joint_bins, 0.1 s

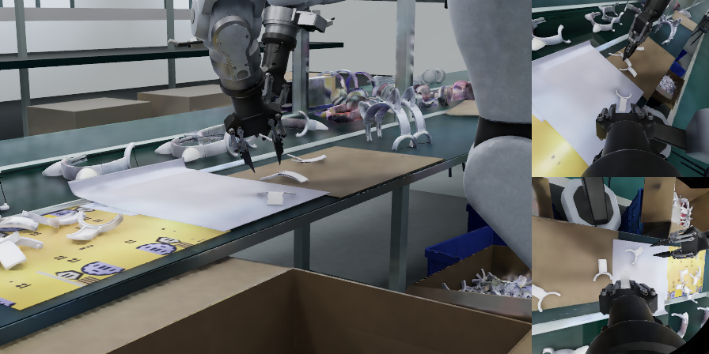R joints 26 39 -69 105 -9 19 -60, 453 -105 104, 9 34 -94, 26 90 35, 26. L joints -53 -51 118 -105 -96 16 22, 396 53 77, -4 -57 -82, -89 -36 29, 44. Camera 38 1253 323, 28 -94 -21, -96 -29 0

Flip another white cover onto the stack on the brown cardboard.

129 131 127 126 129 126 123 41 128 127 128 126 131 128 123 127
